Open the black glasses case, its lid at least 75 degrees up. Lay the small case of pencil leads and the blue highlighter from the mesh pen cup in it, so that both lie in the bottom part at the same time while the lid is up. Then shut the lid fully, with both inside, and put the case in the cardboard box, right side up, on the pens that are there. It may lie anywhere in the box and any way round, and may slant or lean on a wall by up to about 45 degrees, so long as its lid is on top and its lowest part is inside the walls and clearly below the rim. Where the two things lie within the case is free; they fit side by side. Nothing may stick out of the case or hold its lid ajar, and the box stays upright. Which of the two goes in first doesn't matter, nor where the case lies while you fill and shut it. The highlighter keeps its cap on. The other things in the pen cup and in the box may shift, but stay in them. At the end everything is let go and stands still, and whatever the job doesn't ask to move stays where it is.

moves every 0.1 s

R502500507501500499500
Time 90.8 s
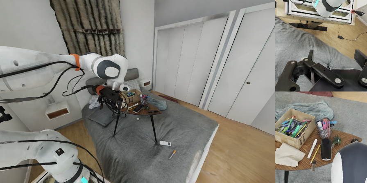C525 R450593361467594489410473534088e392529283

R504500513502501498500
R509499528504501496500
R512498540506502494500
R512497544506503494500
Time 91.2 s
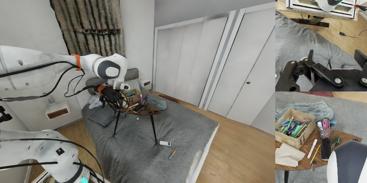C525 R453593367471596492409475533088e393529284

R513495548506504494500
R515495550506504494500
R516494552507504494500
R516494553507505494500
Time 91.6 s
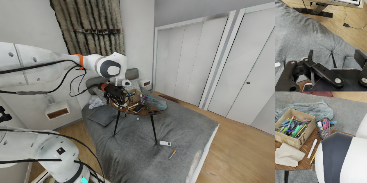C525 R457593380478598499408480533088e395527289

R516494554507505494500
R516494554507505494500
R516494554507504493500
R517494554507504493500
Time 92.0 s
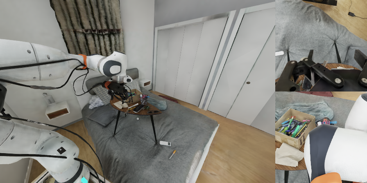C525 R462593395486599506407485534088e398525295

R516494554507504494500
R516494554507505494500
R516494554507505494500
R516495554507505494500
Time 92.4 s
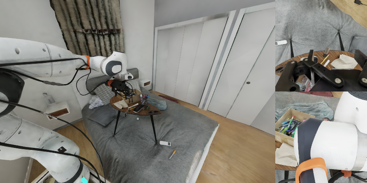C525 R467592409494599513407490536088e401523302

R516495554508504494500
R517495554508504494500
R517495554508504494500
R516494554508504494500
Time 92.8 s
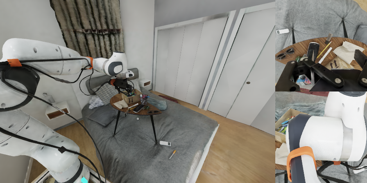C525 R471591421501598520407494537088e403522308

R516494554507504494500
R515495552507504495500
R513496540505504496500
R512496535505503496500
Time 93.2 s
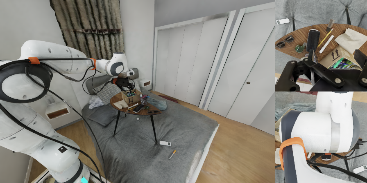C525 R476591436508596526408497539088e406522316

R511495530504503496500
R510495528504503497500
R509495525503503497500
R508496522503503497500
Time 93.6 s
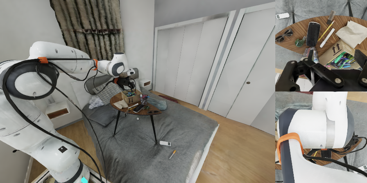C525 R478590442511595529408498540088e408522320

R507496519503502497500
R507496517502502497500
R507496515502502497500
R507496515502502497500
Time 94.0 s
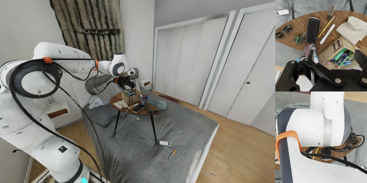C525 R479590446512594531409498541088e409523322

R507496514502502497500
R506497511501502498500
R505497508
R504497507
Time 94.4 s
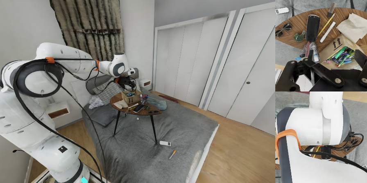C525 R480590448513594532409499541088e409523324

R504497506
R504497505
R503497504
R502499503
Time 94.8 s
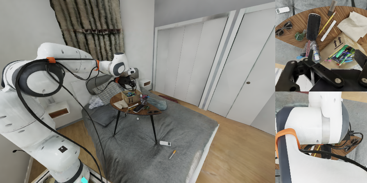C525 R480589449514594532409499542088e409523324

R501500502
hold
hold
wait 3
R502507499499501499500
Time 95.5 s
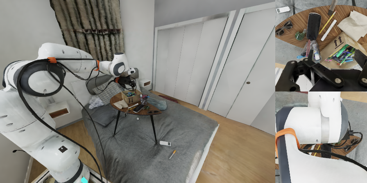C525 R481589449515594532409500542088e410523325

R503514498499503499500
R506528498497505499500
R507541497496507499500
R508545496496508499500
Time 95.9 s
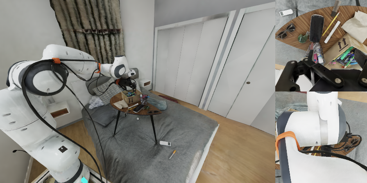C525 R483596449518594528412503547088e411523327

R508549495496508499500
R508549494496508499500
R509550493496509499500
R511550494496508500500
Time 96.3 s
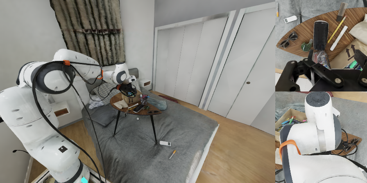C525 R486610449521595522416506554088e413525333

R512550496496507500500
R514549496497506500500
R516549498498505499500
R518548499498504500500
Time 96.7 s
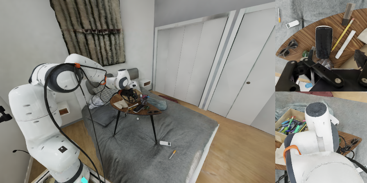C525 R489625450523596518419508558088e416527340

R518545500499503500500
R514534499
R513528499
R512522499
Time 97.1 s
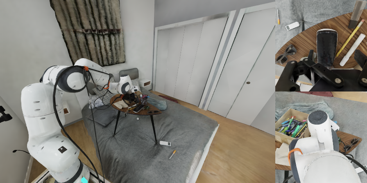C525 R492635451523596517420509559088e419530346

R511519500
R511517500
R510515500
R509512500
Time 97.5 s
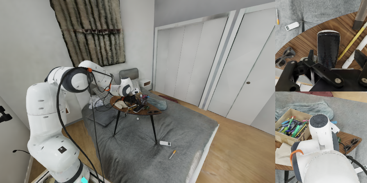C525 R494641452524596517420509560088e421532349

R509510500
R509509500
R508509499
R508509499
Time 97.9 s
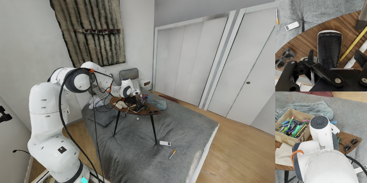C525 R495644452524596517420509560088e422533351

R507507499
R506504498
R505502498
R505501498
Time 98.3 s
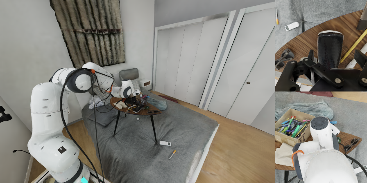C525 R496645453524596516420510560088e422533352

R504500497
R504500497
R503501497
R502501498
hold
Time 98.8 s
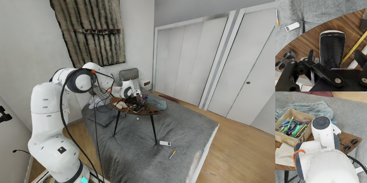C525 R497645452523596517421509561088e423533352

hold
hold
hold
hold
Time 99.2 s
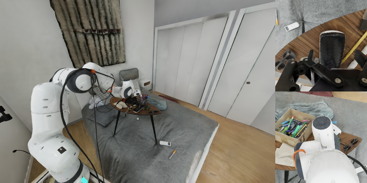C525 R497646452523596517421508560088e423533352

R501505501500499500495
R502509502500499500495
R502512502500500500495
R502512502500500500494
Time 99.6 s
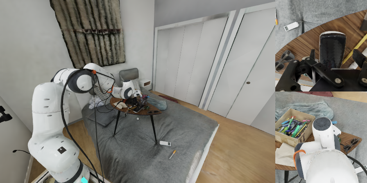C525 R497647452523596517420508560083e423534352

R502511502500500500495
R503510503
R503509503
R503508503
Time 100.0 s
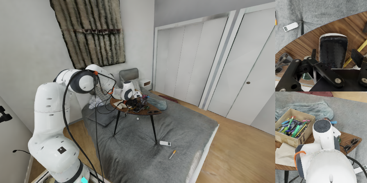C525 R498651453523596517420508560078e424535354

R502505503
R501502502
hold
hold
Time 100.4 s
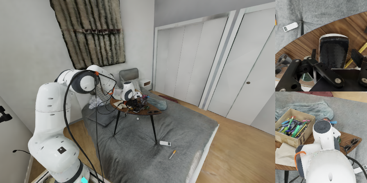C525 R498652453523596517420509560078e425536355

hold
R501499501500499500470
R500499501500499500470
R500500500500500500472
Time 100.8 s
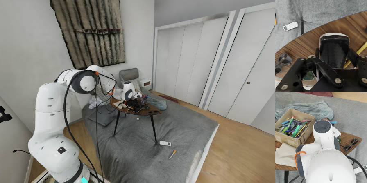C525 R498652453523596517420509559063e425536355

R499500500500500500483
R499501500500500500487
R499501500500500500487
R499501500500500500487
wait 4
R499500500499500499490
R499499500497500497490
R499497500495500494490
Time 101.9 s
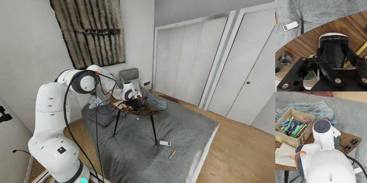C525 R498652453524596517419510558060e424536355

R499495500493501491490
R499493500491502488490
R500491499490503487490
R501489498489503485490
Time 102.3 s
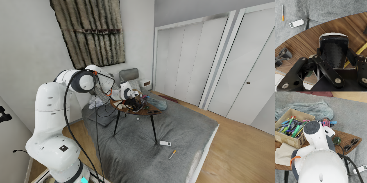C525 R497651454532594512420520556060e422536357

R503488498488503484490
R505487498488504483490
R505487498488504483490
R506487498488504483490
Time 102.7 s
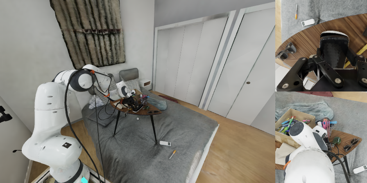C525 R496650454546589501424539552060e417537360

R506488498489504482490
R506488499489504482490
R506488499489504481490
R506488499489504481490
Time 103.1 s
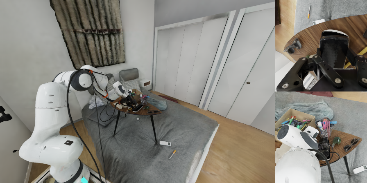C525 R495648455558581492430554547060e413539364

R506488499489503481490
R507488499489503480490
R507488499489503480490
R506487500490504480490
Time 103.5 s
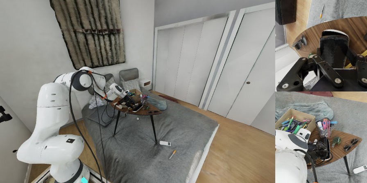C525 R494648455569571483439569540060e409542369

R506487501490503480490
R506486501491503481490
R506486501492503482490
R507486501495503486490
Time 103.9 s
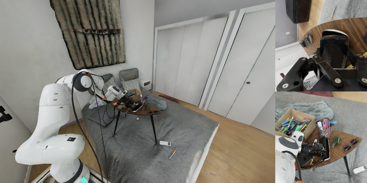C525 R494647455577559477449580532060e406547374

R508487500497503489490
R509487500499502492490
R508487499500502493490
R507487499501502494490
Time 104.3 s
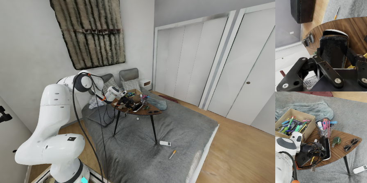C525 R494648456579556475451582531060e405548375

R506486499501502494490
R504488499501502495490
R502491500501501496490
R500495500
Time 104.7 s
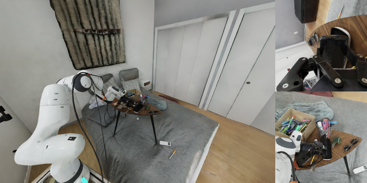C525 R496644455581553475456584532060e404548376

R500498500
hold
hold
hold
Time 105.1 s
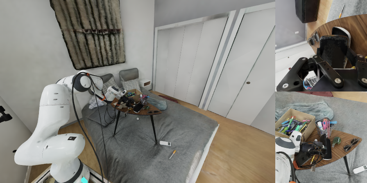C525 R496644455582552475457584532060e403548376

R500500500499500501514
R500501500499500501507
R500501500499500501507
hold
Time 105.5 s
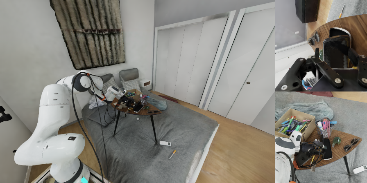C525 R496644455582552474457584532067e403548376

hold
hold
hold
hold
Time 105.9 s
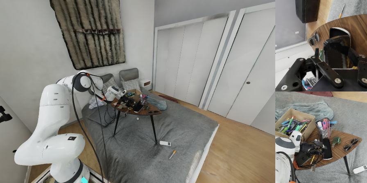C525 R496644455582552474457584532067e403549376

hold
hold
hold
R498499500
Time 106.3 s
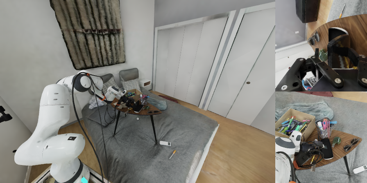C525 R496644455582552474457584532067e403549376

R496498500
R490495501
R485492502
R476491497504501505500
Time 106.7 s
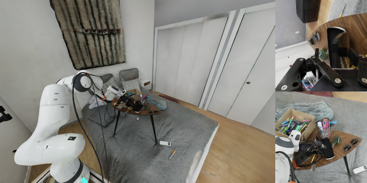C525 R495643456582551474457585531067e403549376

R470490491507502509500
R463490480511503514500
R459491469514503517500
R456494463517502520500
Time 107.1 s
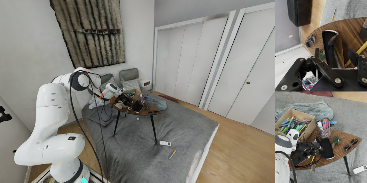C525 R488641455576560475451579538067e403544371

R455497462519502522500
R457501464520503523494
R460505467521503523494
R465508472521503522489
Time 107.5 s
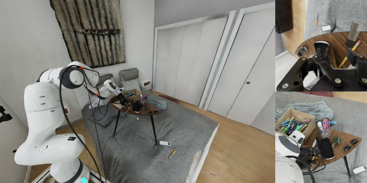C525 R478640448561578485437558552060e405533356

R469511477521504522494
R474513482521504522490
R477514487520504522495
R481514491518502521490
